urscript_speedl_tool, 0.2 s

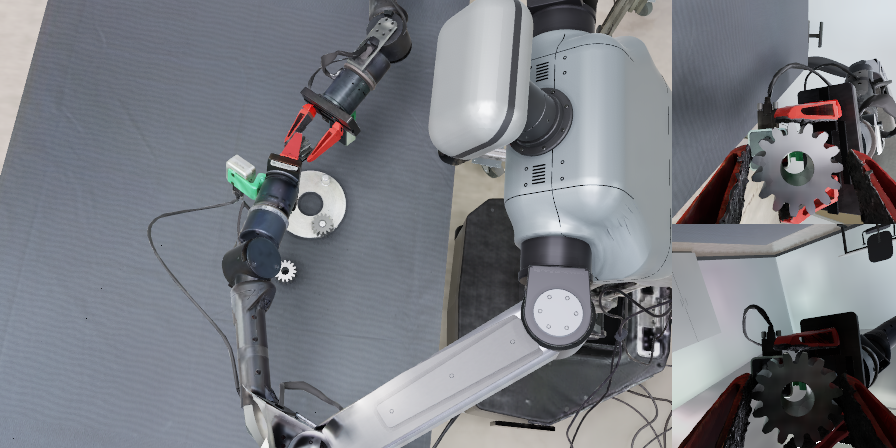R -50 1132 483, -62 16 -77, 72 -26 -64, 42. L -57 1129 470, 24 37 90, 12 -93 35, 49. Camera 1408, 0 96 29, 100 0 0

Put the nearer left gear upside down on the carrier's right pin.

speedl(in_tool([0.000, 0.000, 0.000, 0.00, 0.00, 0.00]), a=5) # right
rq_move(177) # right
speedl(in_tool([0.005, 0.001, -0.005, 0.02, 0.02, 0.01]), a=5) # left
rq_move(65) # left
